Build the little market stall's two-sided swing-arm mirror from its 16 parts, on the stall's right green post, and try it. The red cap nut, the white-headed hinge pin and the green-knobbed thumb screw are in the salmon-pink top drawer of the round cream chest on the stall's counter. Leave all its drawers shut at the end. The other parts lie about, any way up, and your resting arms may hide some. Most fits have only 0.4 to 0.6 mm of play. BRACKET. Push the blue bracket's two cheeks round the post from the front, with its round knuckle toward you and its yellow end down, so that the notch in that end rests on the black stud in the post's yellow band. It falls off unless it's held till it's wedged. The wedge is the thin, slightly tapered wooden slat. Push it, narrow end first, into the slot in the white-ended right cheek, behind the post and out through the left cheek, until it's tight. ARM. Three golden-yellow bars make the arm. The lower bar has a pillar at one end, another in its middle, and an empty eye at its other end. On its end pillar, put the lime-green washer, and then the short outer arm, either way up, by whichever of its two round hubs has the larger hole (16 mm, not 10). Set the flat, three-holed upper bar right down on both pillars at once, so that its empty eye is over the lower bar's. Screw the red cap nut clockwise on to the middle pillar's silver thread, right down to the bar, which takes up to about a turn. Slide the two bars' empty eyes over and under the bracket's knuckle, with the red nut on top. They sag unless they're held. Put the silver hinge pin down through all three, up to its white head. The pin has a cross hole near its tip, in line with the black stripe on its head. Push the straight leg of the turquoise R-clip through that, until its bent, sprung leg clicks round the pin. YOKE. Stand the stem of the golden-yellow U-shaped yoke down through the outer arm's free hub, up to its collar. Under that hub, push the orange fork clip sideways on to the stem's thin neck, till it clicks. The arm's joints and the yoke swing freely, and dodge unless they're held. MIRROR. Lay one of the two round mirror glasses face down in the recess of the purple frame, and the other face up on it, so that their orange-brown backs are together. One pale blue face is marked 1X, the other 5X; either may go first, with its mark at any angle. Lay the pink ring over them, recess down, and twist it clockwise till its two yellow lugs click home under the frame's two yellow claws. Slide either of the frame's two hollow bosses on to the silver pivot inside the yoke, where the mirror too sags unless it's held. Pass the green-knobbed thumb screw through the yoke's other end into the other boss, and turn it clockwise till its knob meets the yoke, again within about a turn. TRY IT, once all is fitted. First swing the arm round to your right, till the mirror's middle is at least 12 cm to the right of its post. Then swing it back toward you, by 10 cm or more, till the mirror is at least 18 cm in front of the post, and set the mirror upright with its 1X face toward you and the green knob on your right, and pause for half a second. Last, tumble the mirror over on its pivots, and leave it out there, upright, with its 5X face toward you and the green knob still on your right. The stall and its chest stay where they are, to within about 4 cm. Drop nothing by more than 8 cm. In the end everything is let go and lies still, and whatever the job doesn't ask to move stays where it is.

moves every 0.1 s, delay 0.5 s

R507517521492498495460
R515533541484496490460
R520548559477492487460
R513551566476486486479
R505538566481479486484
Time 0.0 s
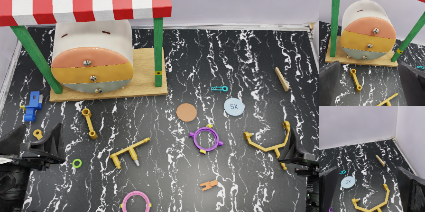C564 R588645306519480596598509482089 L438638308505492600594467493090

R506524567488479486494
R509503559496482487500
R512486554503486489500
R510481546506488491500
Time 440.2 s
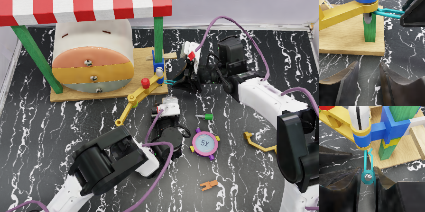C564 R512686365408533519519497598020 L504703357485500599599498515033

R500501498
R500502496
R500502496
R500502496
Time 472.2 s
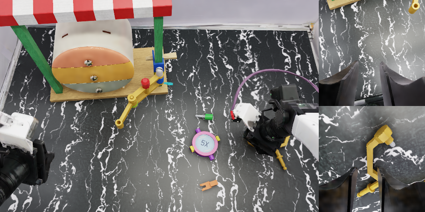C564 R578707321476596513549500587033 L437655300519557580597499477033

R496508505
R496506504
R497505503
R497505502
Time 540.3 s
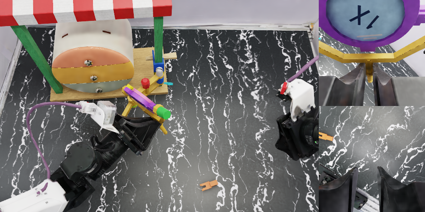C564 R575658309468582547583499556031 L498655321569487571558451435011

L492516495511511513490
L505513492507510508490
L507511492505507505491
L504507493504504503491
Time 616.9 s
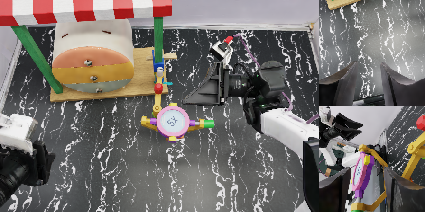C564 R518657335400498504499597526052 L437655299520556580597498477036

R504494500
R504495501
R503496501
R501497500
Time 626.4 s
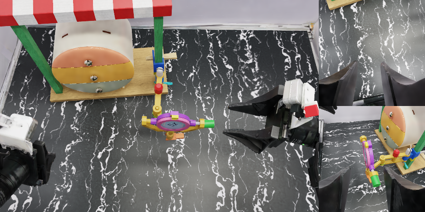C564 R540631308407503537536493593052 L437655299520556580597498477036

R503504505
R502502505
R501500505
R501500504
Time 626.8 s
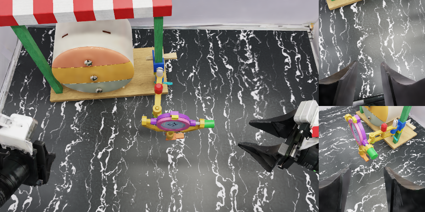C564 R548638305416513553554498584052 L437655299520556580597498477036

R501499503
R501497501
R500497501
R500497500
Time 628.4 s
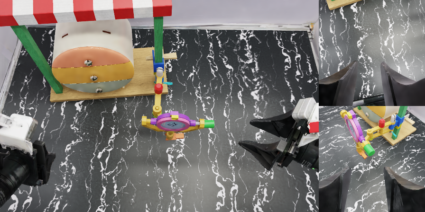C564 R549639306418514555555499583052 L437655299520556580597498477036

hold
hold
hold
hold
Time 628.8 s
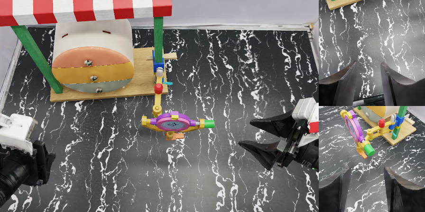C564 R549639306418514555555499583052 L437655299520556580597498477036

hold
hold
hold
hold
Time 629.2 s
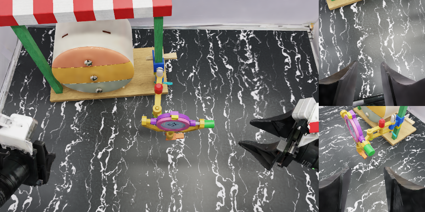C564 R549639306418514555555499583052 L437655299520556580597498477036

done
